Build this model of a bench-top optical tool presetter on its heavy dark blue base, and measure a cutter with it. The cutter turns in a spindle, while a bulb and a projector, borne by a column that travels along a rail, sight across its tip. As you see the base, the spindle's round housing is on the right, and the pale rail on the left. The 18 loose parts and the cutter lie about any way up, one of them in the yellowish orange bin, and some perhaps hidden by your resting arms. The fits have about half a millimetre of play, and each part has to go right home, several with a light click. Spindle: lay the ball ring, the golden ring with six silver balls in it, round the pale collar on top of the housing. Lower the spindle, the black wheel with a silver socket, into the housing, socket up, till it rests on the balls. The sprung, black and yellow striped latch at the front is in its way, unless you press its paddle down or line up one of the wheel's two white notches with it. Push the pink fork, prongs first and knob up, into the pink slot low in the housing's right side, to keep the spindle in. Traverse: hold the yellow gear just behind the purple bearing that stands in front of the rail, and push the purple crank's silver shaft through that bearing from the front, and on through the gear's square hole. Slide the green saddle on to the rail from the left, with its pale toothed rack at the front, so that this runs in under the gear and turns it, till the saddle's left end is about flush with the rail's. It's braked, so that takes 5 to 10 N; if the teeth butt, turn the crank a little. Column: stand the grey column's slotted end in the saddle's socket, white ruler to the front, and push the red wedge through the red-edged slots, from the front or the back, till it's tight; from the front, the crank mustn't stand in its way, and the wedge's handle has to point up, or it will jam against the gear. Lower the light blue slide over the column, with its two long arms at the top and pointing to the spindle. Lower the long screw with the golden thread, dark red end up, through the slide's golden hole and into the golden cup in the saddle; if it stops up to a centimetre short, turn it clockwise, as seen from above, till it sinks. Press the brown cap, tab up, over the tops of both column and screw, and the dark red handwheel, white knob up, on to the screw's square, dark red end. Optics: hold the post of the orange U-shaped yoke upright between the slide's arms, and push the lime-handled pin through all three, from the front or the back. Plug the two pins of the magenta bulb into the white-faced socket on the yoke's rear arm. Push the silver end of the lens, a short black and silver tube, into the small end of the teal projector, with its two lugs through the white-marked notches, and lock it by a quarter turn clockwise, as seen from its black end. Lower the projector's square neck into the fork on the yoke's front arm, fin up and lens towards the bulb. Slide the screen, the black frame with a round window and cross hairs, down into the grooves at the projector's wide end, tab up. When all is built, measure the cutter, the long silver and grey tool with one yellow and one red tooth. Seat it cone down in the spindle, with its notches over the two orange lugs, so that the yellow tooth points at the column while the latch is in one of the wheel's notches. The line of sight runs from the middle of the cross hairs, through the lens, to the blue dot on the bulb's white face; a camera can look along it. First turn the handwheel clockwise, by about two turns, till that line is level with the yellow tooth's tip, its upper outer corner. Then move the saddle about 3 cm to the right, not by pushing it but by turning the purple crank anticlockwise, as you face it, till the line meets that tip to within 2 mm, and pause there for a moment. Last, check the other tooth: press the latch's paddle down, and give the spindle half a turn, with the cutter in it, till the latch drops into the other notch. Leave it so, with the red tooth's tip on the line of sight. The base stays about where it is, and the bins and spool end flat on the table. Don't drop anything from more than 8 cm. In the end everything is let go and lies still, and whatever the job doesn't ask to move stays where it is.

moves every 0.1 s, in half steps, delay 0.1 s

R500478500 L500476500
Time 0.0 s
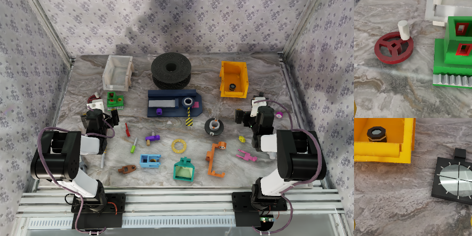C560 R582727389502547588600495500093 L409721384477554581597506523093

R500456500 L500452500
R501418502 L501412502
R500380509 L500376509
R494370507503498501500 L506370504501504497500
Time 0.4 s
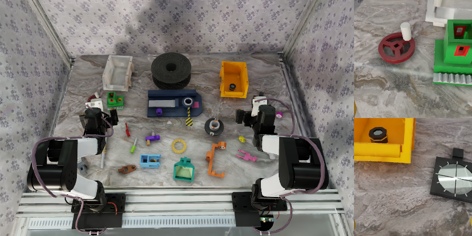C560 R582716389503545589600495500093 L409709384477552582597505523093

R489384494496498500500 L511386491494508496500
R479410474483496501500 L521414469483514492500
R472424462477494502500 L528430456477520488500
R464430459477492502500 L533434452474524487500
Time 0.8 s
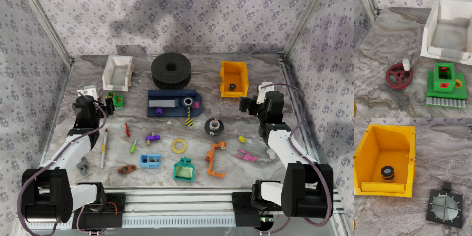C560 R580700388501547588600495501093 L411694382483554582598503518093

R464432459478492501500 L533432452476524487500
R472444462480496500500 L530442455480522489500
R478452466483498501500 L527452459482520490500
R488468475487500501500 L519470469487514495500
